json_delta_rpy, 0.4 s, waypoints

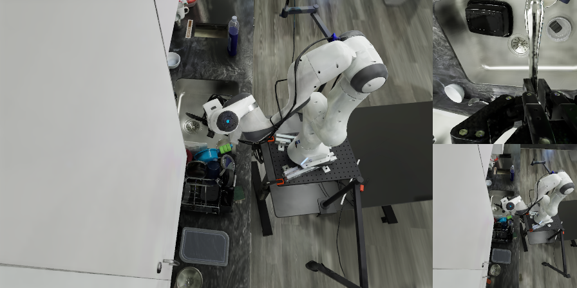R 462 -73 306, 9 -52 -85, 43 79 -43, 12. Camera 528 568 1369, -6 -45 -89, -99 11 1

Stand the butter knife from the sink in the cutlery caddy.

{"arm": {"position": {"x": -20.3, "y": 158.5, "z": 50.9}, "rotation": {"roll": -7.6, "pitch": -30.6, "yaw": 4.5}, "grip": 0.00}}
